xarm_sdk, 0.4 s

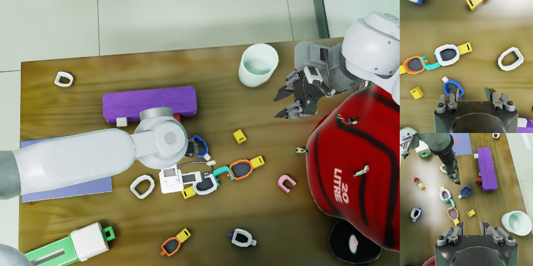R 451 -142 238, 3 38 -93, 100 -9 0, 34. L 419 71 56, 16 -6 -98, -5 100 -7, 57. Camera 121 43 1229, 28 -2 -96, -9 -100 0
right.set_servo_cartesian([450.7, -142.1, 238.0, -179.9, -22.2, 84.6])
right.set_gripper_position(326)
left.set_servo_cartesian([419.1, 71.0, 56.3, -176.0, 9.3, -176.5])
left.set_gripper_position(538)

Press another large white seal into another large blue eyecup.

right.set_servo_cartesian([450.7, -142.0, 238.0, -179.9, -22.2, 84.5])
right.set_gripper_position(331)
left.set_servo_cartesian([371.5, 138.2, 59.7, -178.1, 18.0, -218.5])
left.set_gripper_position(544)
